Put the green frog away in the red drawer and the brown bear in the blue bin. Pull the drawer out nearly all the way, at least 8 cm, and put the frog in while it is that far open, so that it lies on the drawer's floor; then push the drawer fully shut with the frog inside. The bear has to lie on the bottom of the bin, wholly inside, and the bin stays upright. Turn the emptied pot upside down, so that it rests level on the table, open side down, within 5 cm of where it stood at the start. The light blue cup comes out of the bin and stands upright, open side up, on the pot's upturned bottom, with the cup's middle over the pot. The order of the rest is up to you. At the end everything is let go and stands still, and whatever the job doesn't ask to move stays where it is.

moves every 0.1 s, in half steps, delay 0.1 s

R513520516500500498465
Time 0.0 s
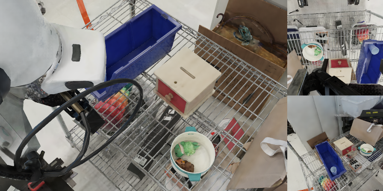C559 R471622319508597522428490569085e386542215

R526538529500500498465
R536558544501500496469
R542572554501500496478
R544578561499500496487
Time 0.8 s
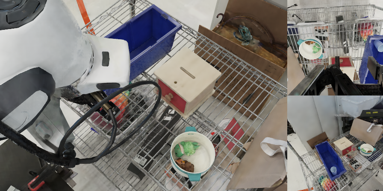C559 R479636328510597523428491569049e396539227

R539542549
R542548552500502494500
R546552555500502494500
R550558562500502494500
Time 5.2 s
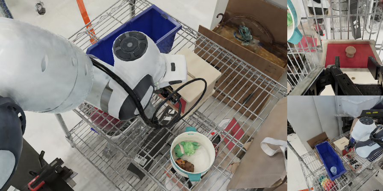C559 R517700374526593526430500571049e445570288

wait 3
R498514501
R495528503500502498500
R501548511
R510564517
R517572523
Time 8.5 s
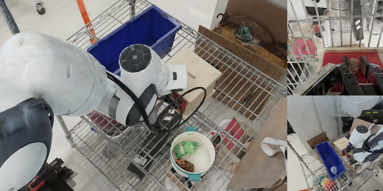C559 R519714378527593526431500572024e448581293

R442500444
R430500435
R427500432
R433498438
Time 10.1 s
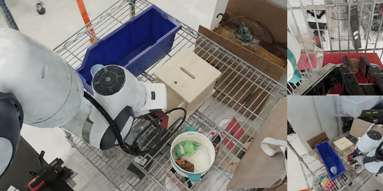C559 R505714363525593525430500571024e442572290

R482498489
R484498490
R489498495
R494498499
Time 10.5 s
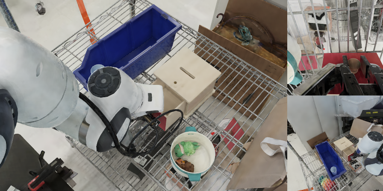C559 R504714362526593525430500572024e441571291

hold
R503498505
R505498505
R505498505
R505498505502500499522
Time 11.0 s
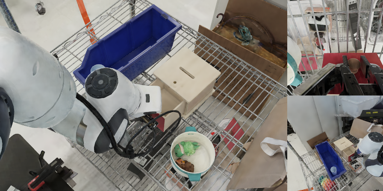C559 R502714361526593525431500572024e440570291

R505498505502500499522
R505498505502500499522
R504500501500500500514
R504500499500500500505
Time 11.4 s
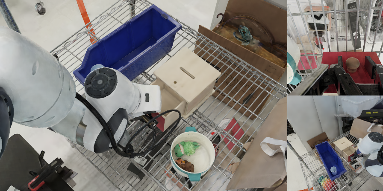C559 R502714362527593526430500572043e440570291

R504500499
R504500499
R504500499
R504500499
R504500499
R504500499
hold
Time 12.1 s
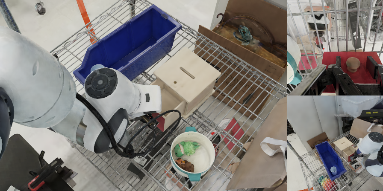C559 R503714362527593526430500572046e440570291

hold
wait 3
R493476494500502502500
R487452486501504502500
R490430458502518507500
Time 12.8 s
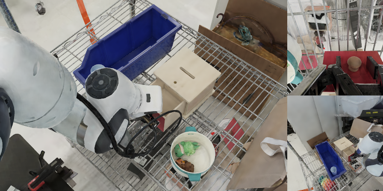C559 R503714362527593526431500572046e440570291

R494416426503532511500
R509426401504544517500
R520442389505548520500
R512464410504538517500
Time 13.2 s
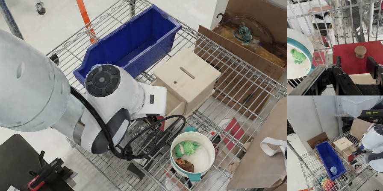C559 R506704356528593525440496580046e439563284

R520478421506540518500
R526486430507544520500
R517490449506536516500
R531490452506538518500
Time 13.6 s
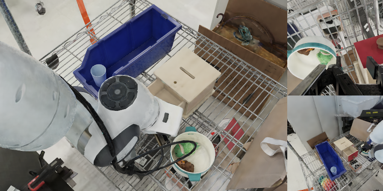C559 R513700344526594523457490590046e442559277

R542490455506542518500
R533490467506536516500
R543494476506534516500
R543500486507532514500
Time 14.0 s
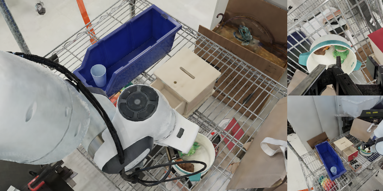C559 R520699337524595521474485595046e445559273

R544504490507532514500
R538508495505528514500
R528522503505522512500
R518532509504518509500
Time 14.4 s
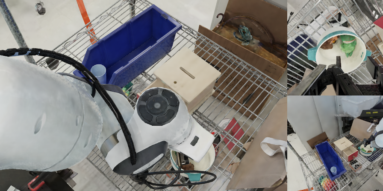C559 R527698334523595521486482597046e447559271

R512536511502514509500
R509538513502512509500
R509534513502510507500
R509532513502510507500
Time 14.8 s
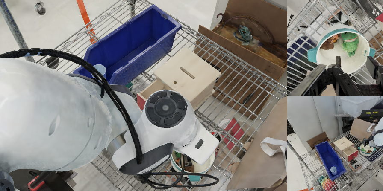C559 R529701334522595520491481598046e449561272

R510530511502510507500
R508526510502510507500
R506522510503508505500
R502516509503508505500
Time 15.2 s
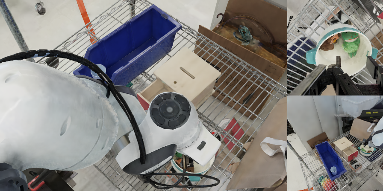C559 R531703334521596520493481598046e451563273

R500514508501508504500
R498512508501506504500
R498512508501506504500
R498510508501504504500
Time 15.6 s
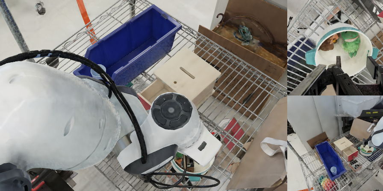C559 R531704334521596520494480598046e452564273

R499508506
R499504504
hold
hold
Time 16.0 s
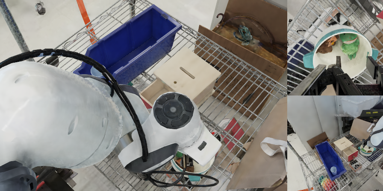C559 R531705336520596520497480598046e452565274

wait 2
R502520500
R507540506
R512564509500502500500
R519580515
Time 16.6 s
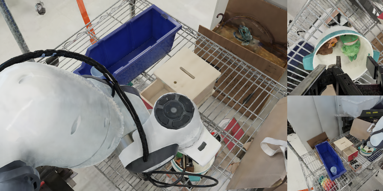C559 R531708336519596520497480598046e453567275

R522584518
R526584519503502495500
R523558516503502495500
R519534513503502495500
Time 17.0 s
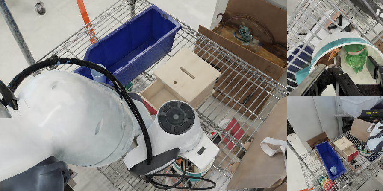C559 R532719337518596519498481598046e457574278

R516514508
R513500505
R510496502
R508498502
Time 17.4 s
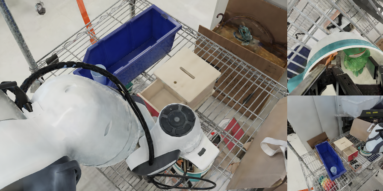C559 R533722338519596519498481598046e459578280

R504500499
R502500499
hold
hold
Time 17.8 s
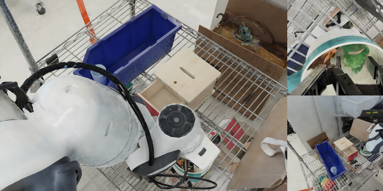C559 R534722338520596520498480598046e459578280

hold
hold
R496500499500500500460
R496500499500500500460
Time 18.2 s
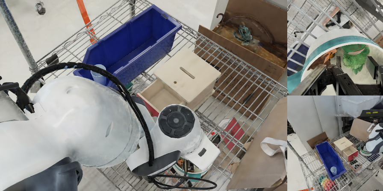C559 R534722338521596520498479598044e460578280

R497500497500500500460
R497500497498500500467
R497500497498500500470
R499500498498500500471
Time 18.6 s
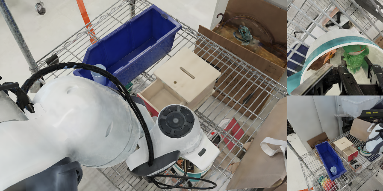C559 R534722339521596521498479598030e460578280

R499500498500500500471
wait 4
R505474495498498501490
R510450492
R512408495495490503490
R511372497493484504490
R493360519488468507490
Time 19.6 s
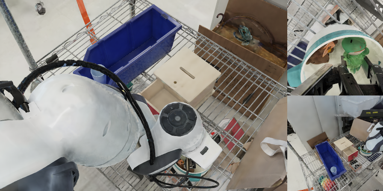C559 R536717339521596521498479598030e458575279

R474360537482458508490
R458390553480452507490
R453422564480450507490
R464454551483460504490
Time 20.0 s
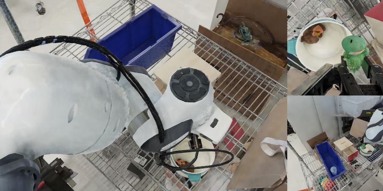C559 R532699345514597519482484597030e452566276

R468472554483460504490
R471476557480458505490
R479478548483462504490
R478476561483460504490
